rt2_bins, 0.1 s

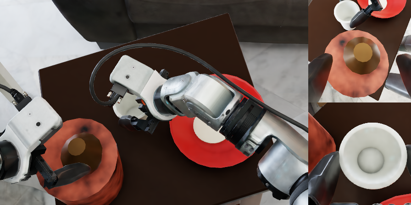R 380 15 823, 44 50 -75, 72 -69 -4, 68. L 291 125 935, 25 -58 -78, -91 -41 2, 77. Camera 4 1 1607, 43 -2 -90, -27 -96 -10

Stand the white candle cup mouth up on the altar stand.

0 128 128 126 128 128 129 166 128 128 128 128 128 128 0
